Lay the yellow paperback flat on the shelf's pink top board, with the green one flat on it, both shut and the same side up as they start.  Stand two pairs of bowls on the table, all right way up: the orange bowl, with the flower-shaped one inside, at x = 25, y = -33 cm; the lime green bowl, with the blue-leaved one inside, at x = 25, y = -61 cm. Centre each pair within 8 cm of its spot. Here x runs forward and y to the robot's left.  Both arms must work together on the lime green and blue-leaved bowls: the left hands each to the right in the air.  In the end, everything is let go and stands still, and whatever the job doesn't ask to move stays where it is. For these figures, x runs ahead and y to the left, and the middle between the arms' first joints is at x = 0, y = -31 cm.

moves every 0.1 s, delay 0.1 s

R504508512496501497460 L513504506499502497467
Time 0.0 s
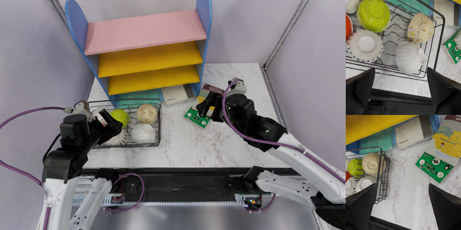C560 R533645343468543584588546510083 L437653325504560580588460525084

R509516524492502494460 L527507513498505494467
R512522534489503491460 L539510519497507491476
R508514527492501493460 L530507519499503492500
R505509525493498494460 L528504523501499490500
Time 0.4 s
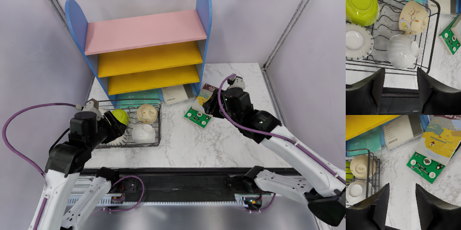C560 R537654351476555580592540500024 L447658327515565574589458519051

R507504525494498495475 L530501524503497488500
R509505534492499494500 L538502526503498486500
R508506528494499494500 L532502523503498488500
R508510526492497494500 L532501524503496487500
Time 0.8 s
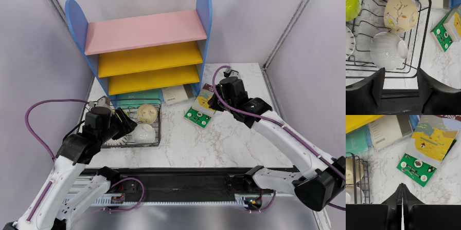C560 R540659360481564574594535495000 L456662331522566571586452519051

R509510526492497495500 L534499524504495485500
R511510534491497494500 L541500525504496484500
R509508528493498495500 L534498522504496486500
R508511525493496495500 L534497523504495486500
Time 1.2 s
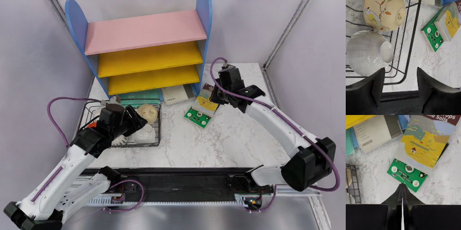C560 R543664368484571568595530492000 L465665335527566570581445520051

R509511525493496496500 L536497524504494486500
R512512533491496496500 L543498524504494485500
R511510528493497497500 L535497520504495487500
R511512526493496497500 L535496521505494488500
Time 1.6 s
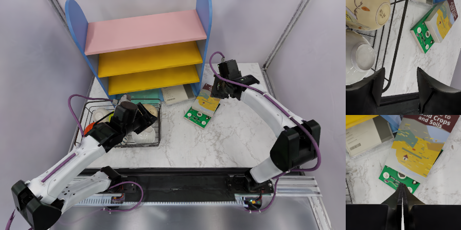C560 R547670377486578561596525490000 L476669340531565569576439523051

R510513524492496497500 L536495522506493487500
R513514532492496496500 L543496524506493487500
R511511527493496497500 L534496520505494489500
R512514524493496496500 L534493521506493488500
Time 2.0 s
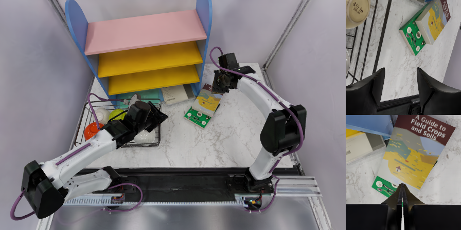C560 R550676386487583554597522489000 L487672344534564569571434525051

R511514523493495496500 L536489522507493487500
R512516531493495496500 L544490524508493487500
R511514524494496497500 L537489521507494488500
R512517522493495495500 L538483523509494487500
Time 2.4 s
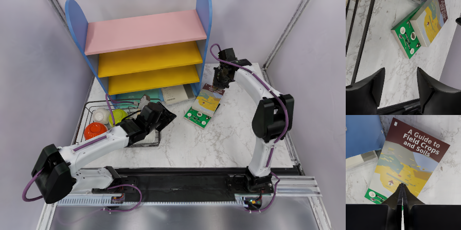C560 R554684396489588547598517490000 L498679347535563570567431528051

R512516522494494494500 L541479526510493485500
R511517531495494493500 L548481528510493484500
R511515523496495494500 L540483523508494486500
R510510509496496495500 L538485522508493485500
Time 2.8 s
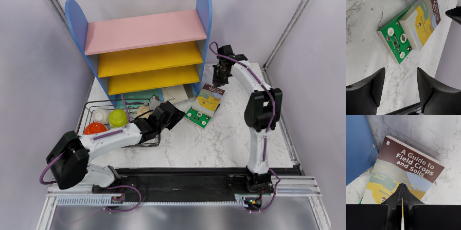C560 R556689404491590543599514493000 L508680351536559572562427528051

R508501497497497497500 L538485523509493483500
R505493498 L545488526509492481500
R504491501 L537488522508494483500
R503491501 L534490522507493480500
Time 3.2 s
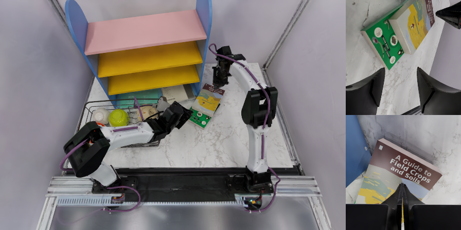C560 R557693405492592539599511495000 L517685355538554575555422529051

R503491502 L531487522507493478500
R503492502 L532489522507493477500
R502494501 L529490518506495479500
R502497500 L525486515506495480500
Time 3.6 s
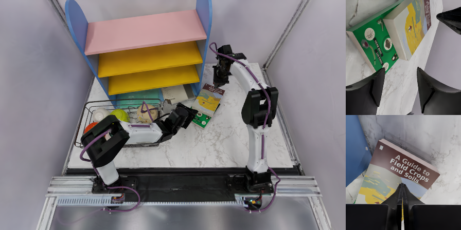C560 R558691405492592539599511496000 L524691360540549577544416531051

L521481514506496480500
L519481513506496481500
R500498500 L516483511505497483500
R500498501 L514485510504497485500
